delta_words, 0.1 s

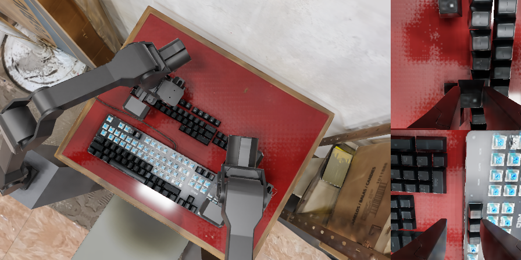R 76 766 -44, 0 100 5, -51 4 -86, 23. L -111 838 197, 1 100 1, -54 1 -84, 12. Camera 890, 0 99 10, 100 0 0

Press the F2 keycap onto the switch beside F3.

R right 0 tipaway 0 L left 16 up 5 near 27 ccw 1 close 7
